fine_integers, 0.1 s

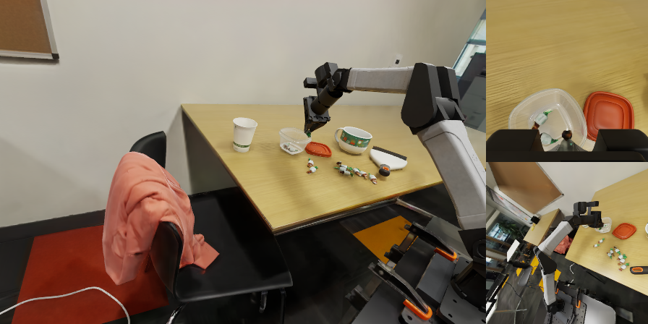R 560 -235 106, 54 -36 -76, -51 -86 5, 16. Camera 125 531 410, 60 -62 -50, -64 -75 16
55960,-23470,10578,26634,-7021,9581,1646

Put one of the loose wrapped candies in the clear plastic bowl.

57976,-22963,11741,26675,-6768,10588,1048
